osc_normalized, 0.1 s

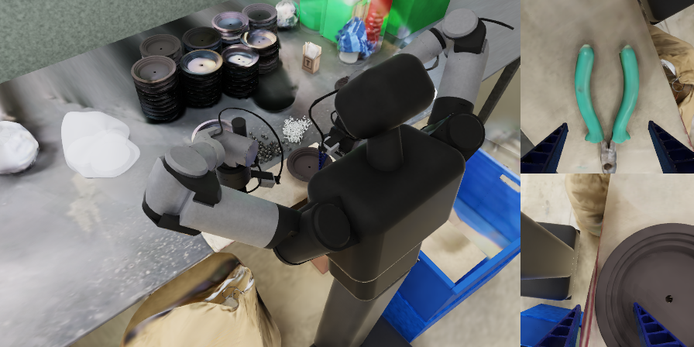R 231 -98 45, -7 46 -88, 99 15 0, 51. L 289 197 29, -4 -8 -100, -90 44 0, 78. Camera -265 529 987, 51 -38 -78, -60 -80 0

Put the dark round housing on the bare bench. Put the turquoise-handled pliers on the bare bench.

[0.000, 0.003, -0.009, 0.000, 0.000, 0.000, 0.03, 0.002, -0.004, -0.011, 0.000, 0.000, 0.000, -0.51]
